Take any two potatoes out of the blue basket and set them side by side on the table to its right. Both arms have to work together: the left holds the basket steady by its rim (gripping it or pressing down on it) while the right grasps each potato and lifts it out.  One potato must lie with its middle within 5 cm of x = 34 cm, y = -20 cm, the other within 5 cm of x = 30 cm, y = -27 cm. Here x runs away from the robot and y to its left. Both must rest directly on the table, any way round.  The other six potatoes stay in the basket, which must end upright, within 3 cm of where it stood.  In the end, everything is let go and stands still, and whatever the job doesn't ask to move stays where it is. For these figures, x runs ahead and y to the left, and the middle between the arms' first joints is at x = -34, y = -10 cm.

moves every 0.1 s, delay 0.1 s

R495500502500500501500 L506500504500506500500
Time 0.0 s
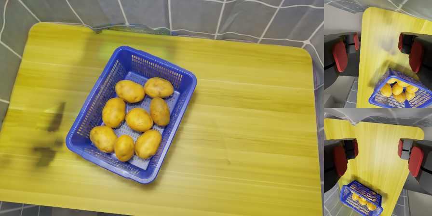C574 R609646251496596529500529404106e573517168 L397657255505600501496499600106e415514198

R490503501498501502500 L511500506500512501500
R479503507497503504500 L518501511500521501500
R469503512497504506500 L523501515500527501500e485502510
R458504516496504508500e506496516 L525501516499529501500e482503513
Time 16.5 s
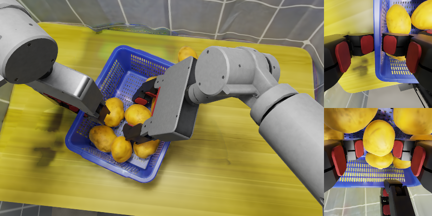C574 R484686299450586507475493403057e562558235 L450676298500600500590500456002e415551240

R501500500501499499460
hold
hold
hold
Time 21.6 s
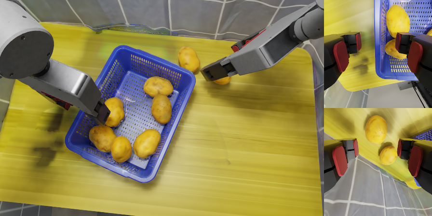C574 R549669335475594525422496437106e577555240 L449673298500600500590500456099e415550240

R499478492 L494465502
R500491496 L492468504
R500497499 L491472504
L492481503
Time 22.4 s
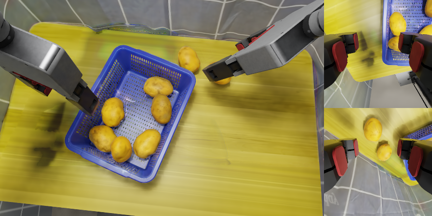C574 R549661331475594525422496437106e576548237 L445654300501600501590500456106e416547238

hold
hold
hold
hold
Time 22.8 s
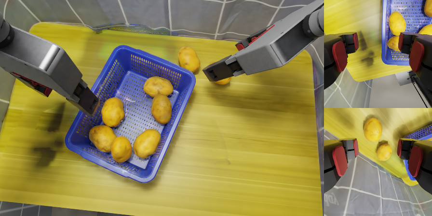C574 R549661331475594525422496437106e576548237 L445654300501600501590499456106e415547238

hold
hold
hold
hold
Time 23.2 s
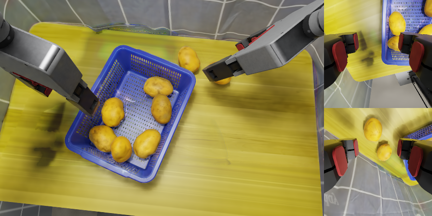C574 R549661331475594525422496437106e576548237 L445654300501600500590499456106e415547238

hold
hold
hold
hold
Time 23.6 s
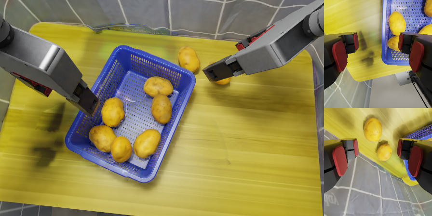C574 R549661331475594525422496437106e576548237 L445654300501600500590499456106e415547238

done
